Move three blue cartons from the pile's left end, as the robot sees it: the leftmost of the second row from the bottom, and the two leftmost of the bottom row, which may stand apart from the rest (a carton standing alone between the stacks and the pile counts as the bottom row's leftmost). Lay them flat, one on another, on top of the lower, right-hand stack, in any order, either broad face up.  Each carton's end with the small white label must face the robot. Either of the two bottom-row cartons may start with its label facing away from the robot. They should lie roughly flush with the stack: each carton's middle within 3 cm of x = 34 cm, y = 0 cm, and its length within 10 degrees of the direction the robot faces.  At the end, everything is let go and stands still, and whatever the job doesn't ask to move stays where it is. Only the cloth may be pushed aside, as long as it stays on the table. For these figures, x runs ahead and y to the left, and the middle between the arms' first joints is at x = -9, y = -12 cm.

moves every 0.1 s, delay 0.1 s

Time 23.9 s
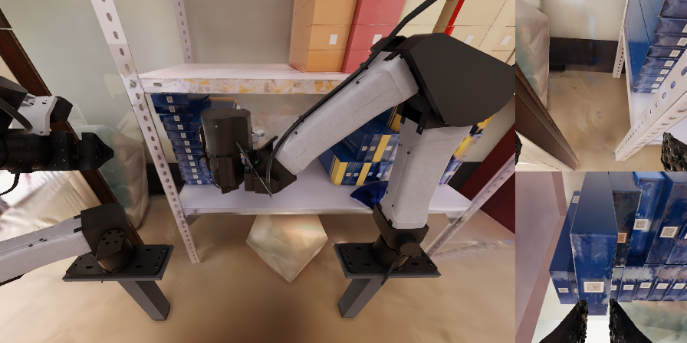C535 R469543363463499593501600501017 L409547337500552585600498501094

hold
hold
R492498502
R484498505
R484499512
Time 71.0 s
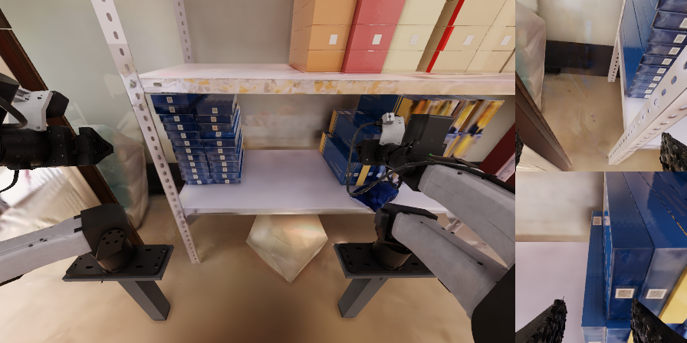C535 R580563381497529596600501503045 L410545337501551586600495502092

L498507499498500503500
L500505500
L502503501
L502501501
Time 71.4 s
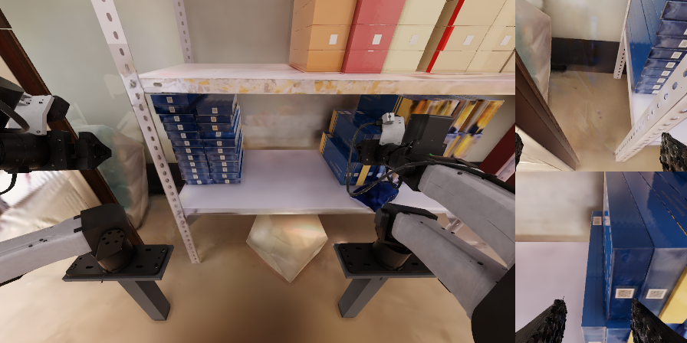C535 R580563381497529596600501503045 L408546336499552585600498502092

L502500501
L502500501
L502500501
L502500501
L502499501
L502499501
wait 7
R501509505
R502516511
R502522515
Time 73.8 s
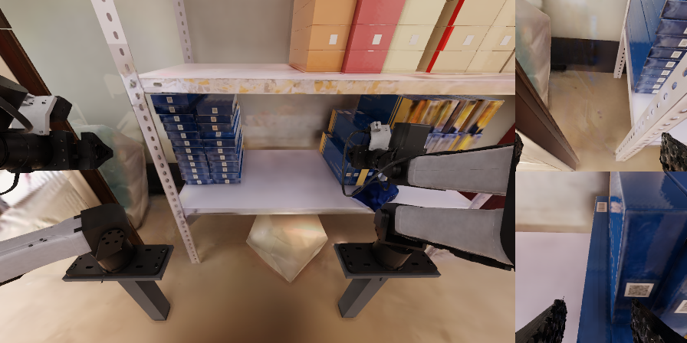C535 R579572389493532594600501507045 L409546337499552585600498502092

R493494509503504500500
R494494509503505501500
R496493509503506501500
R495493509503506501500
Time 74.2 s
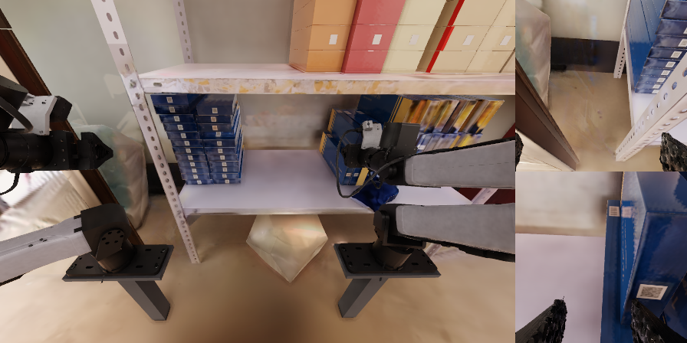C535 R574572391492532594600500508045 L409546337499552585600498502092

R495493509502506501500
R500491508503506501500
R504489506503506501500
R508483497504506501500
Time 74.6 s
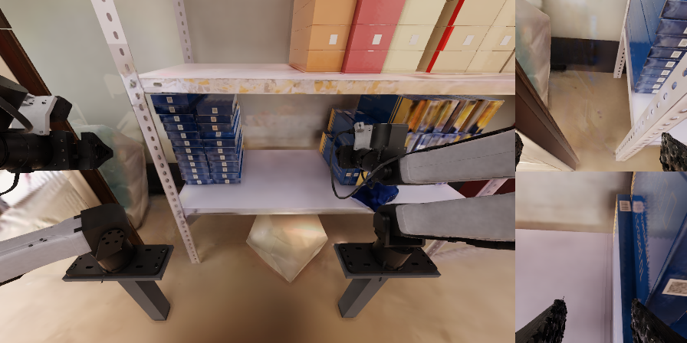C535 R571574392492534594600500509045 L409546337499552585600498502092

R508480488504505501500
R507482488503505501500
R511490487499506501500
R513500488495506501500
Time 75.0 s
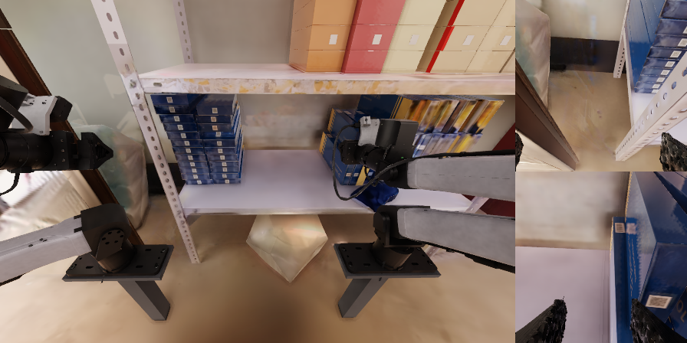C535 R571566390493525597600499508045 L409547337499552585600498502092

R514501487495507501500
R515497490497507501500
R513495494497506501500
R514496497497506501500
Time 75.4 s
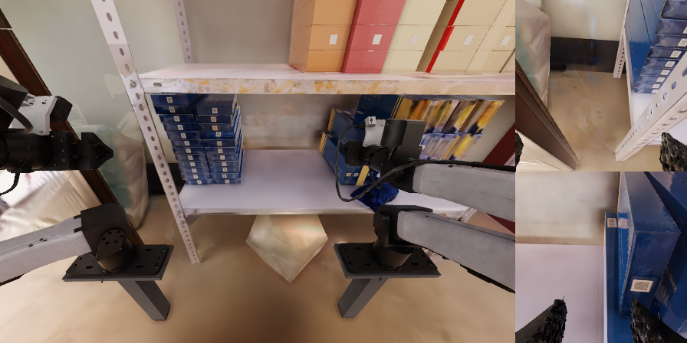C535 R574566387496527596600500504045 L409547337499552585600498502092

R513495498498506501500
R513495497498505501500
R512495497498505501500
R509494498499504501500
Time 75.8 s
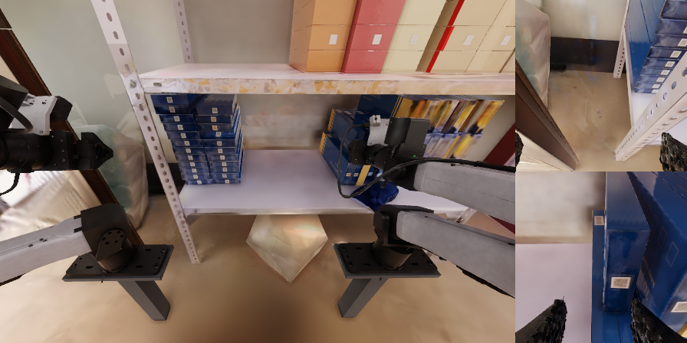C535 R578566386501529596600500499045 L409547337499552585600498502092

R504495499
R502496499
R502495499
R502495499
R502495499
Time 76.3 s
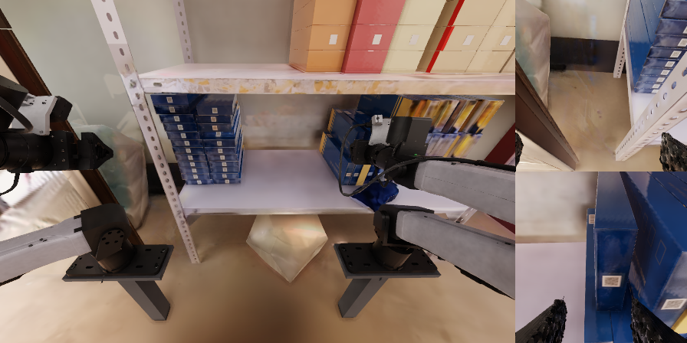C535 R579566386502530595600500497045 L409547337499552585600498502092

R502495499
R502497499
R502500499
R502501500
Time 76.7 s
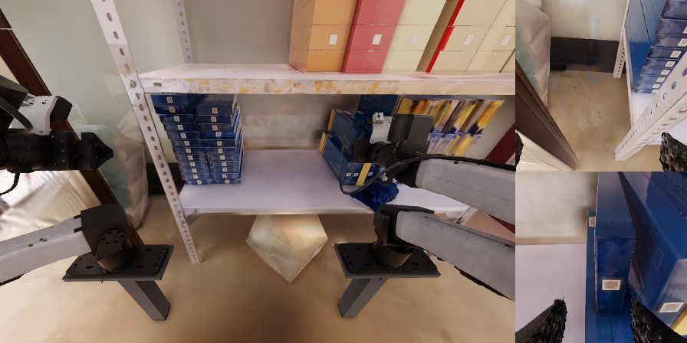C535 R579565386502530595600500497045 L409547337499552585600498502092

hold
hold
hold
hold
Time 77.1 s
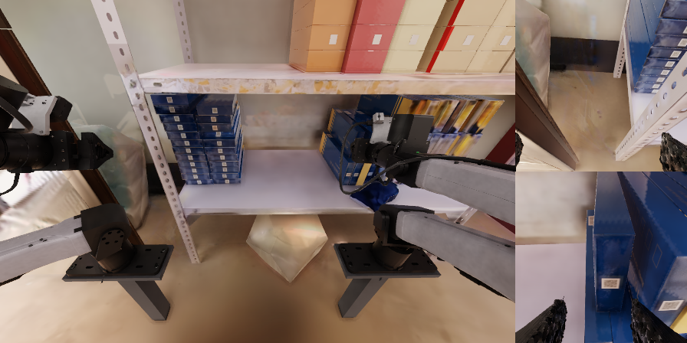C535 R579565386503530595600501497045 L409547337499552585600498502092

R502499501500504500500
R504499502500507500500
R506499503501510499500
R507498503501512499500
R507498503501510499500
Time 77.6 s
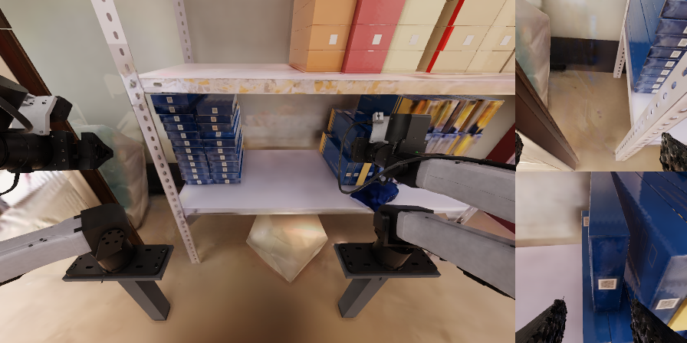C535 R579565386507530595600501492045 L409547337499552585600498502092

R507496502502508499500
R506494512503505499500
R504494523503503499500
R502495531503502499500
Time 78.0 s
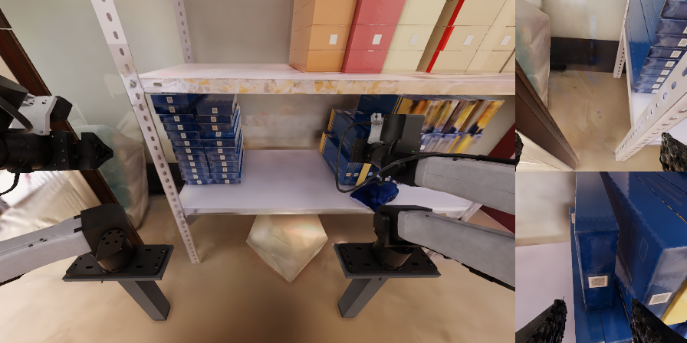C535 R581566387513533594599501486045 L409547337499552585600498502092

R502492533505501499500
R500485530508499499500
R498481527510497500500
R494482524509494500500
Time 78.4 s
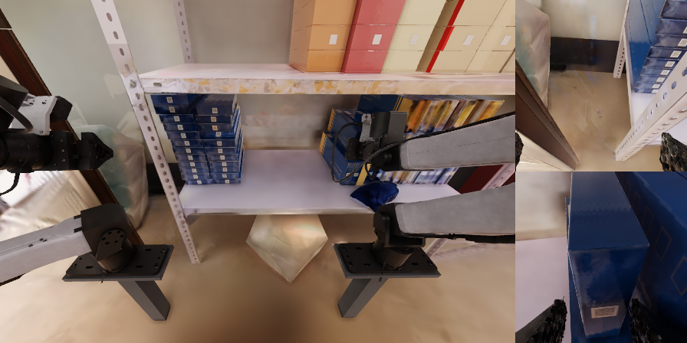C535 R581570396514537592599500485045 L409547337499552585600498502092

R492486521507491500500
R490489519506489499500
R489491517505488499500
R491492513505490498500
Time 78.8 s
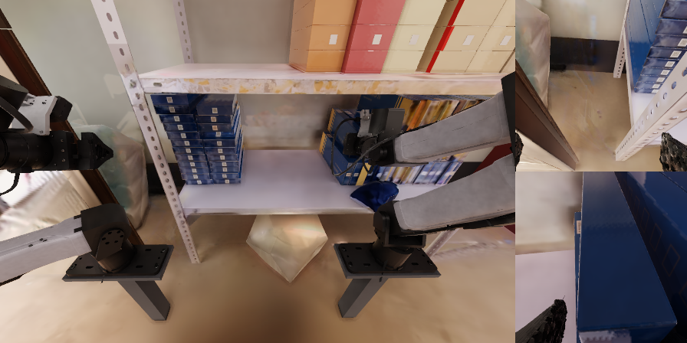C535 R580568401508534594600502491045 L409547337499552585600498502092

R493491509505493498500
R494492505504495498500
R495492504504496498500
R495493504504496498500
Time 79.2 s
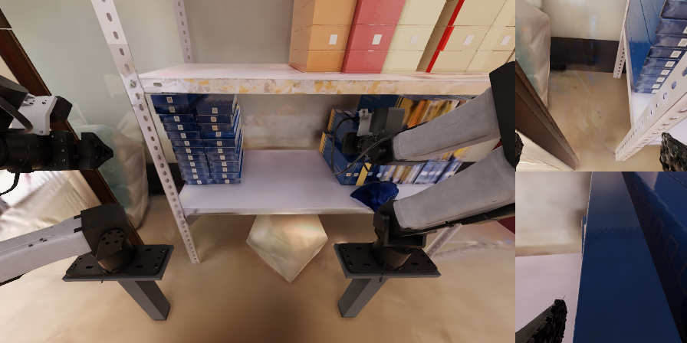C535 R579568403504533594600502495045 L409547337499552585600498502092

R495493504504496498460
R496494503503497498460
R496496502502497499476
R497497502501498499479
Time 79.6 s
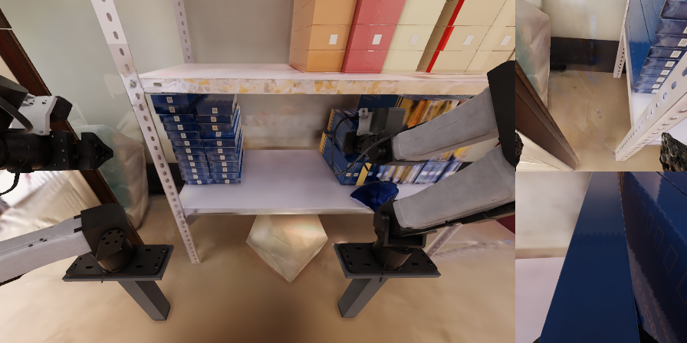C535 R579567404503532595600501496021 L409547337499552585600498502092

R497496502502498500480
R498497501501499500480
R498488501504499500490
R499480501507500500490
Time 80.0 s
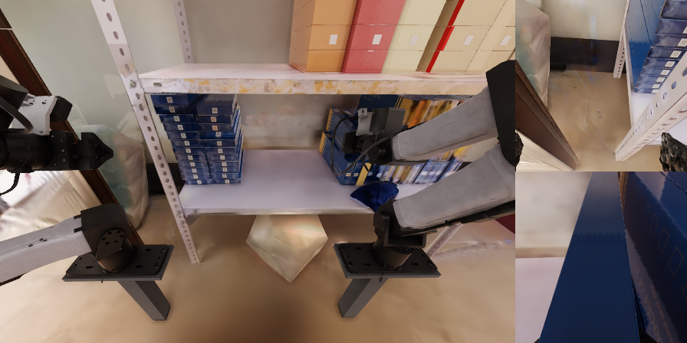C535 R578567404502531595600501498021 L409547337499552585600498502092

R500481501507500500490
R501481501507501500490
R501481501507501500490
R502481501507501500490
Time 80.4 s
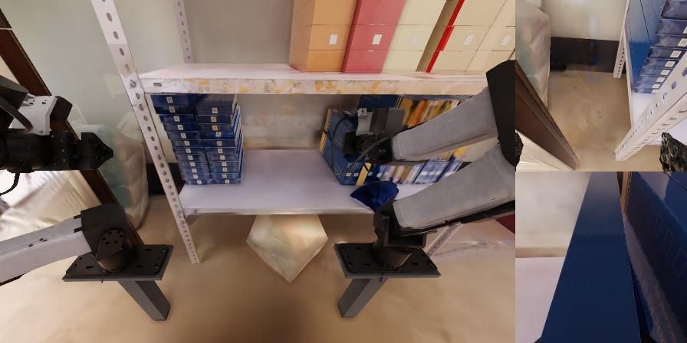C535 R577567404500531595600501499020 L409547337499552585600498502092

R503481501507502500490
R502481501507502500490
R502482501506502500490
R503485501505502500490
R503489501504502500490
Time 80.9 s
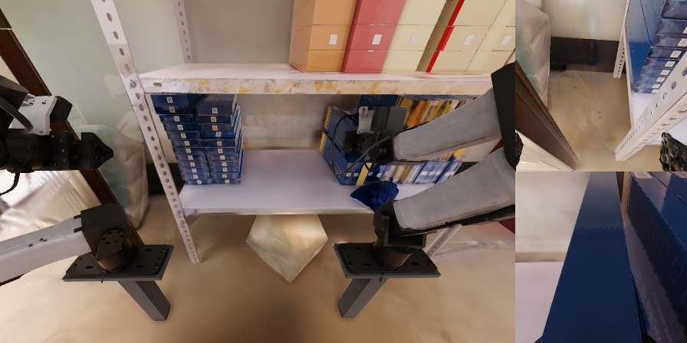C535 R577565404500529596600501500020 L409547337499552585600498502092

R503493502503502500490
R502494502
R502495502
R502497501
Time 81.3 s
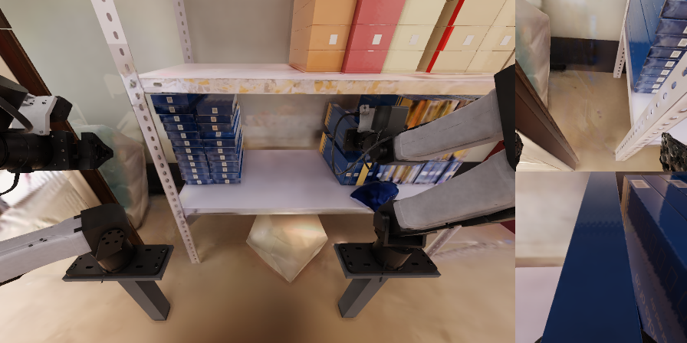C535 R577563404500526596600501500020 L409547337499552585600498502092

R502498501
hold
hold
hold
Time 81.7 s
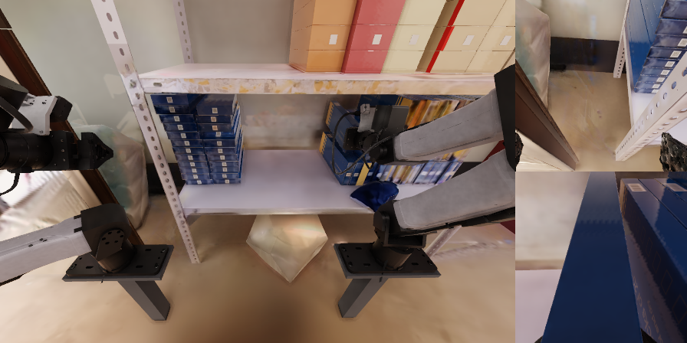C535 R578563404501526597600501498020 L409547337499552585600498502092

hold
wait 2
R487496494502498504490
R474491487504497508490
R475492487504498507490
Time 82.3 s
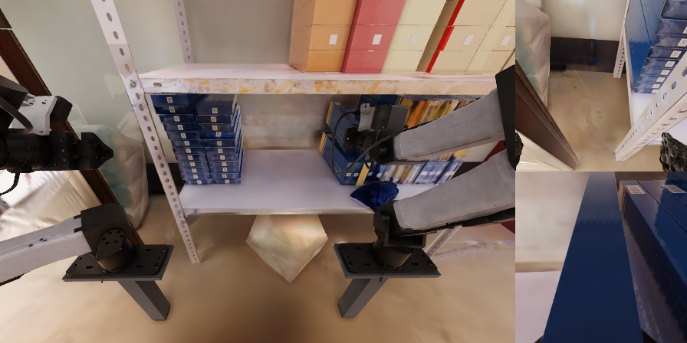C535 R576561404501524597600502499020 L409547337499552585600498502092

R473496486504498512490
R475507487501499517490
R470511486499498522490
R467509484500498525490
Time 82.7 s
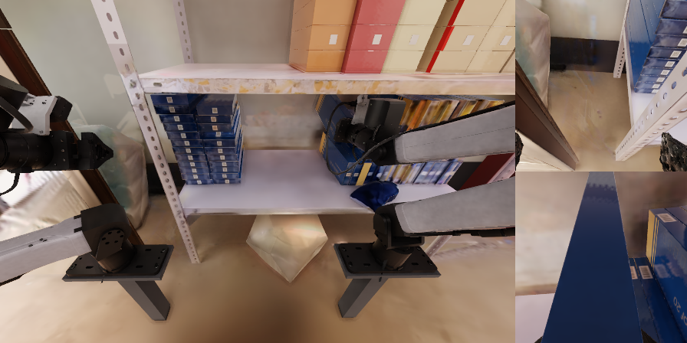C535 R565553401493514599599515505020 L409547337499552585600498502092

R468507483500499526490
R469508483499501527490
R471511481496502527490
R473512479495503527490
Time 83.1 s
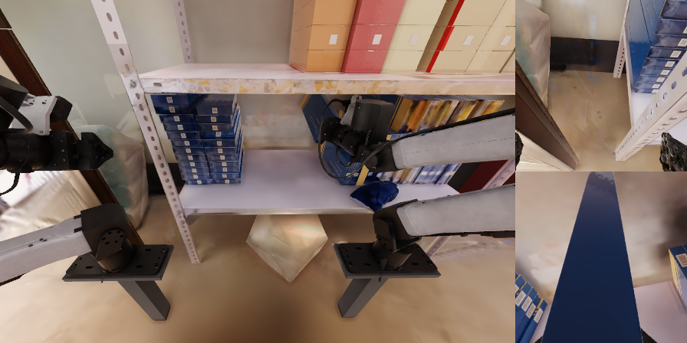C535 R550550397483508598591539512020 L409547337499552585600498502092

R476512478495503527490
R479510478495503527490
R482508478495503526490
R483507478495502525490
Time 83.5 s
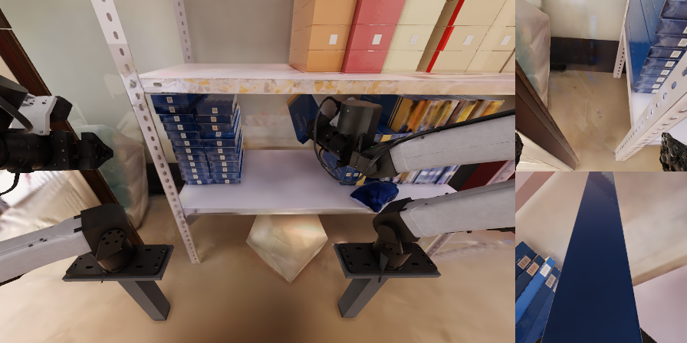C535 R538547390477504597575564515020 L409547337499552585600498502092

R482505479495502525490
R481503480495501525490
R479502480495501524490
R476502481494501523490
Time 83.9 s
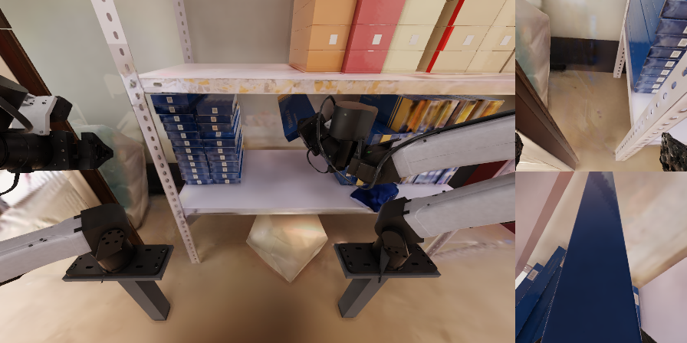C535 R529544382473498596553583516020 L409547337499552585600498502092

R473499482494501522490
R472495481494501523490
R483499488495502515490
R485498487494502514490
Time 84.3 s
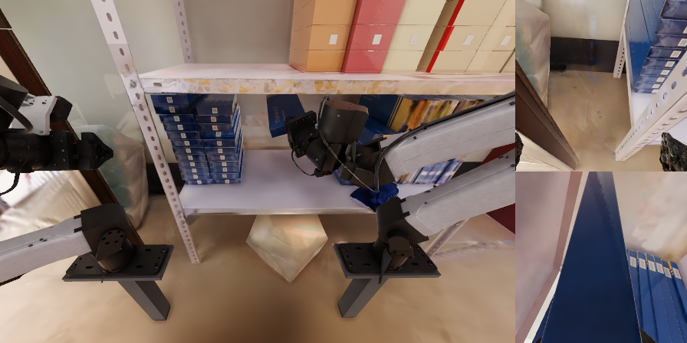C535 R518539375470494595528595515020 L409547337499552585600498502092

R484497485494502514490
R478493480493499516490
R475491478493497517490
R470491480493498515490
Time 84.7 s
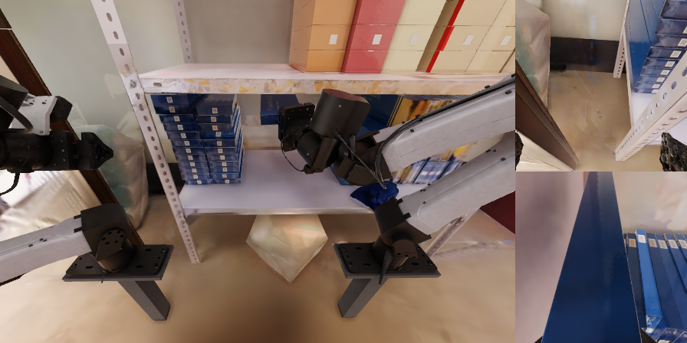C535 R513531369471489595502599512020 L409547337499552585600498502092

R462492481494498512490
R469502488495499504490
R480506493498497499490
R490509497499497495490
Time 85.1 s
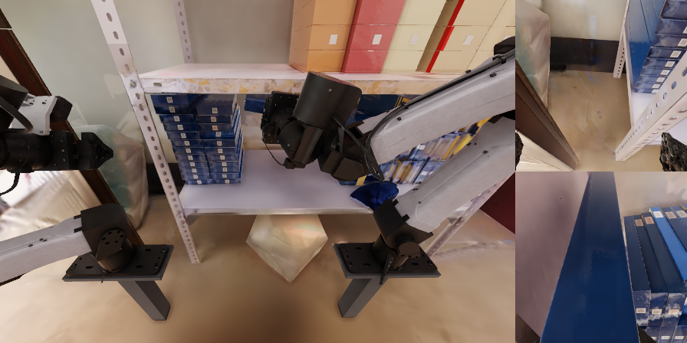C535 R505526364475489596482598507020 L409547337499552585600498502092

R491510498500496493490
R491510498500496492490
R491510499500496491490
R491510499500497491490
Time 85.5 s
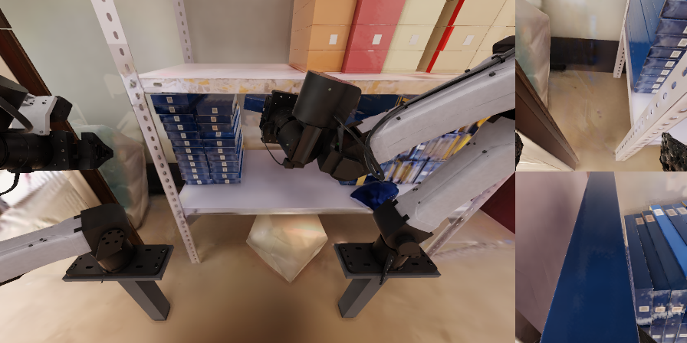C535 R505525364475489596480598506020 L409547337499552585600498502092

R492510499500497491490
R492510499500497492490
R493510499500497492490
R494509499500498493490
R497508500500499495490
